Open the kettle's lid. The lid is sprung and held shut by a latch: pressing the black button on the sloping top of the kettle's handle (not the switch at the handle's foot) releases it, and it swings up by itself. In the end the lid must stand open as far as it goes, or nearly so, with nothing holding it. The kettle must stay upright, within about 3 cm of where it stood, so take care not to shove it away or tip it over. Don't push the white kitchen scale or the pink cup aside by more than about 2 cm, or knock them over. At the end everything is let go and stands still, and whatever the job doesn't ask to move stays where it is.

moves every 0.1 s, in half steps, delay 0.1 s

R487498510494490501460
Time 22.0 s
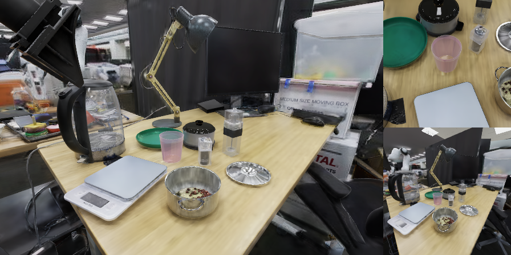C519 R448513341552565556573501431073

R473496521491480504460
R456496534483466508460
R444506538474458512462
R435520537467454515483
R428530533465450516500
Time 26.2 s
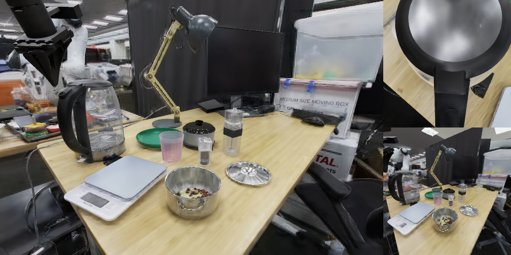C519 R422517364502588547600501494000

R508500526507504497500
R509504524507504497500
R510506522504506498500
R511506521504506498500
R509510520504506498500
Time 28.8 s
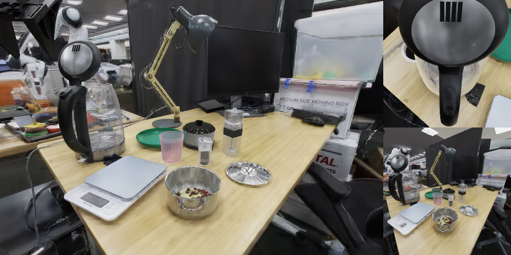C519 R421502355504577564600500493074

R497512489495498504500
R499512490
R499512490
R501510491
R501506494
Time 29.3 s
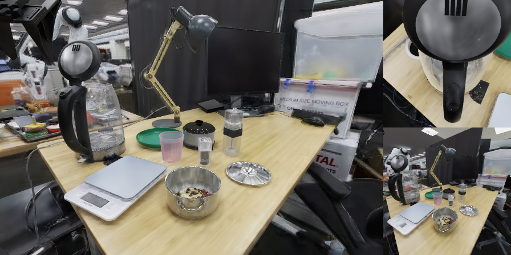C519 R421503353502578563600502494074

hold
hold
hold
hold
hold
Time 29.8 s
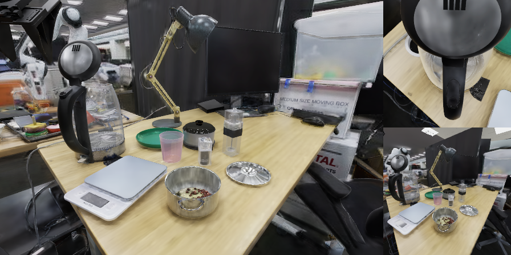C519 R421503353502578562600503494074

hold
hold
hold
hold
hold
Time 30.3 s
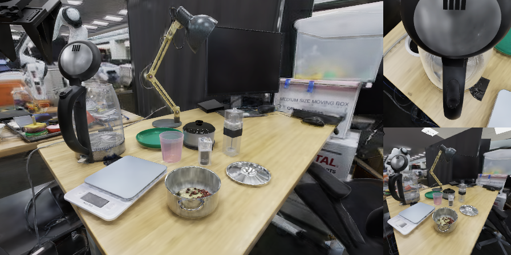C519 R421503353502578562600503494074

hold
hold
hold
hold
hold
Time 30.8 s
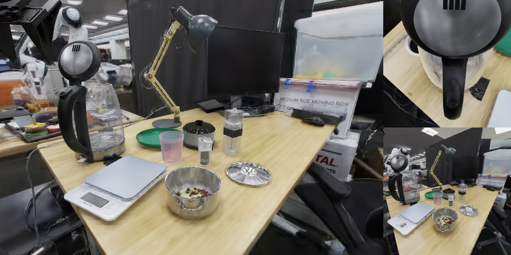C519 R421503353502578562600503494074

done
